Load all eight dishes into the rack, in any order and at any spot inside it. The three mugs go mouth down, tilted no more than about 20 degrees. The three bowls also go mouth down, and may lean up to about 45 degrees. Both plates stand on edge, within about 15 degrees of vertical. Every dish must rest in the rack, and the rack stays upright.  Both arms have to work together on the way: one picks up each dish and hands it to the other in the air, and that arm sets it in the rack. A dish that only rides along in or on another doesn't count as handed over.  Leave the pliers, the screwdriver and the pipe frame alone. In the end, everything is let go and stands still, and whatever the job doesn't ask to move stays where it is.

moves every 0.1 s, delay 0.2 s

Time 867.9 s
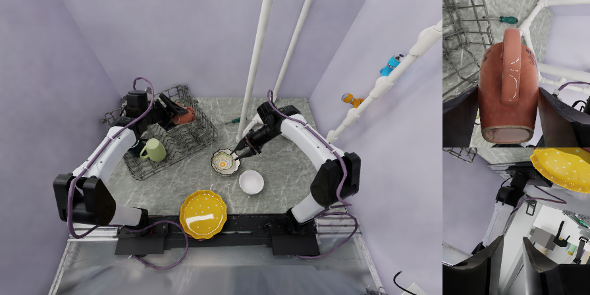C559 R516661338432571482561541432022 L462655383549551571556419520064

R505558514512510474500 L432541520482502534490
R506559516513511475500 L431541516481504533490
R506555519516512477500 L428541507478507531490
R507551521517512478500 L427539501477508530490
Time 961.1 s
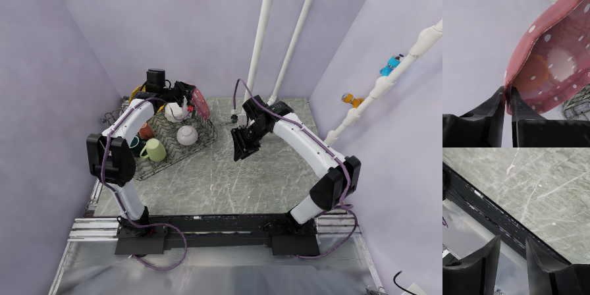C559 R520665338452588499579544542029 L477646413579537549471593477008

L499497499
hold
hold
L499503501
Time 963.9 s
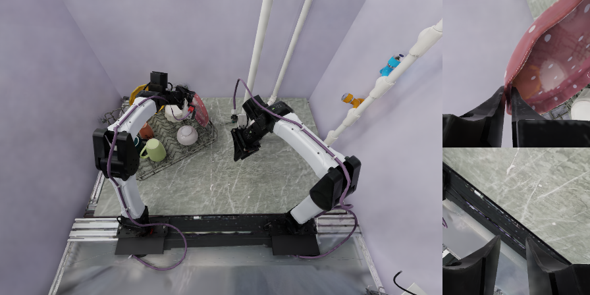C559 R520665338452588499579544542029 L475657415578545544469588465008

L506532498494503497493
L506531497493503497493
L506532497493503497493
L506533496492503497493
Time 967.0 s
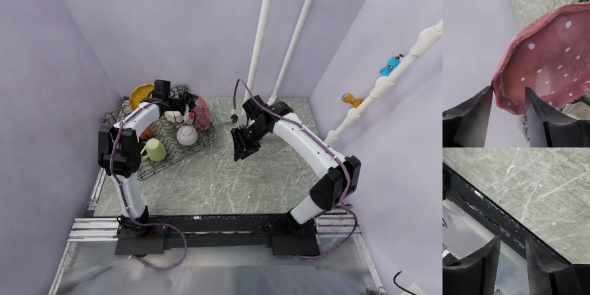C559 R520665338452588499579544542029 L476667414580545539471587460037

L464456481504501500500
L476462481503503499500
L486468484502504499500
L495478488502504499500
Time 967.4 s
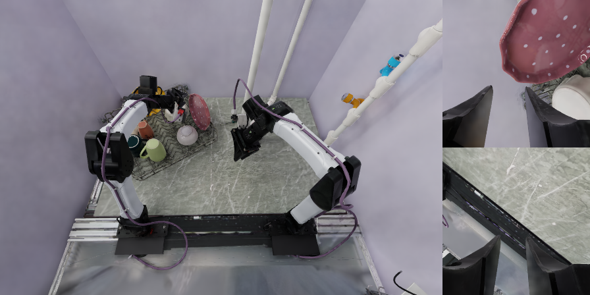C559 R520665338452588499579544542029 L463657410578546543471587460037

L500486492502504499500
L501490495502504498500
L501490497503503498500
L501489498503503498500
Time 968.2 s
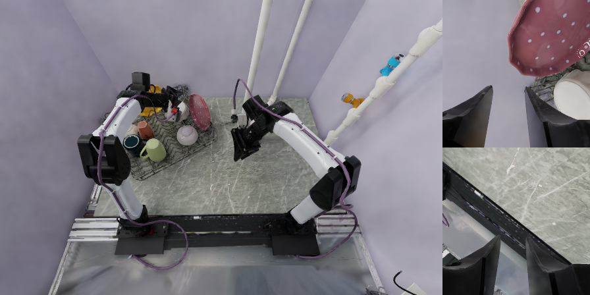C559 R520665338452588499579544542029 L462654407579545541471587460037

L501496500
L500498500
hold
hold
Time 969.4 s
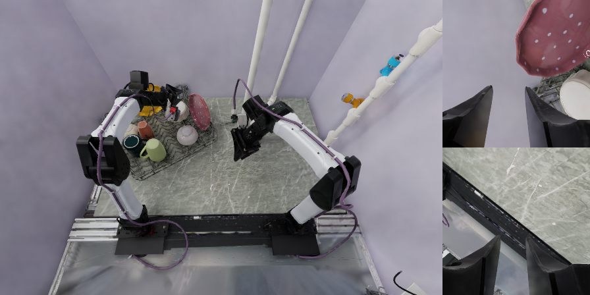C559 R520665338452588499579544542029 L462652407580543541471588463037

hold
hold
hold
hold
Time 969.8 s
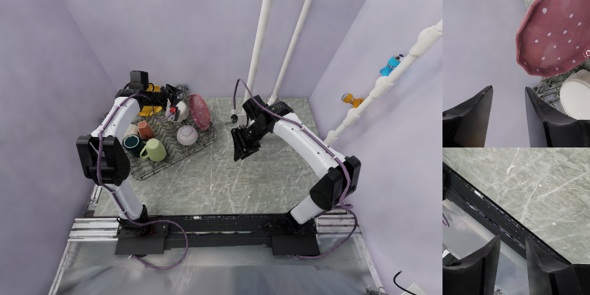C559 R520665338452588499579544542029 L462652407580543541471588463037

done
